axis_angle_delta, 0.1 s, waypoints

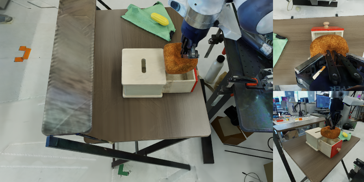R 537 120 169, 4 0 -100, -10 99 -1, 10. Camera 661 558 755, 3 -45 -89, -100 -8 0

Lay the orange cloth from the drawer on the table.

position: -1.7 -5.3 3.3; rotation: 0.13 -0.96 -0.26 1.1; gripper: 0.0
